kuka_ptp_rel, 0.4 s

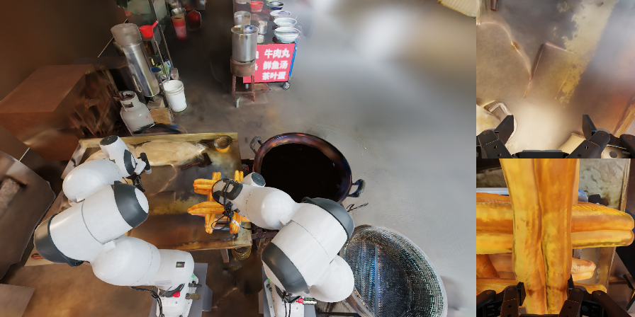R joints -15 -9 55 -155 70 152 69, 325 50 157, 2 43 -90, -100 2 -1, 52. L joints 1 -6 31 -138 5 133 86, 406 504 232, 0 1 -100, -85 -53 0, 90. Camera -120 -38 1156, 62 2 -78, 4 -100 0

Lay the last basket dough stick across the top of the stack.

R: PTP_REL {A1 -0.06, A2 -0.06, A3 -0.12, A4 -0.02, A5 0.71, A6 -0.14, A7 -0.78}
R: GRIP(52.9)
